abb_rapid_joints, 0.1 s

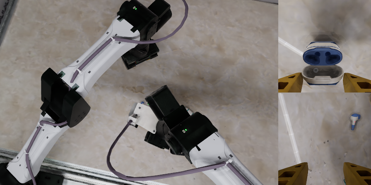R joints 46 97 68 -47 -9 -32, 226 -34 93, 6 28 -96, 98 -19 1, 40. L joints -30 152 150 -89 1 -68, 429 58 59, -2 0 -100, 62 -78 -1, 43. Camera 151 -7 779, 24 6 -97, 21 -98 -1
T_ROB_R: MoveAbsJ [46.2,96.5,67.8,-47.1,-8.8,-31.7], vmax, fine, tool0;
T_ROB_R: g_MoveTo 40.3;
T_ROB_L: MoveAbsJ [-30.4,151.8,150.0,-88.9,0.9,-67.7], vmax, fine, tool0;
T_ROB_L: g_MoveTo 43.0;

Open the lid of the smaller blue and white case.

T_ROB_R: g_MoveTo 40.9;
T_ROB_L: MoveAbsJ [-30.4,152.0,149.5,-88.4,1.0,-67.2], vmax, fine, tool0;
T_ROB_L: g_MoveTo 38.3;
